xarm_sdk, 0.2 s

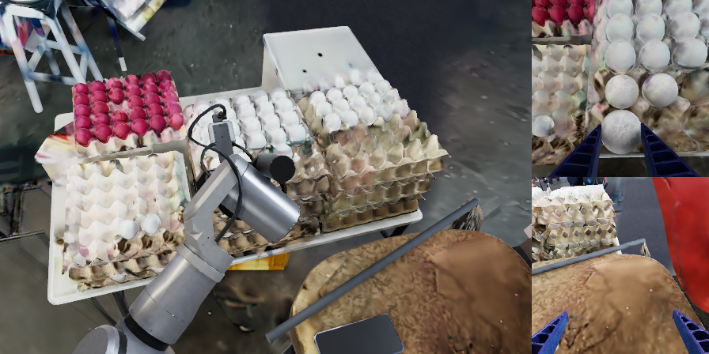R 334 -318 272, 92 26 -29, 26 -97 -3, 103. L 596 328 300, 65 28 -70, 39 -92 0, 40. Camera 126 224 953, 60 2 -80, 12 -99 6
right.set_servo_cartesian([334.4, -318.3, 272.1, -174.9, -73.1, 10.2])
right.set_gripper_position(850)
left.set_servo_cartesian([595.7, 327.7, 299.6, -179.9, -45.4, 23.0])
left.set_gripper_position(326)

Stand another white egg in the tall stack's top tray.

left.set_servo_cartesian([596.9, 326.8, 295.0, -179.9, -45.3, 22.9])
left.set_gripper_position(268)
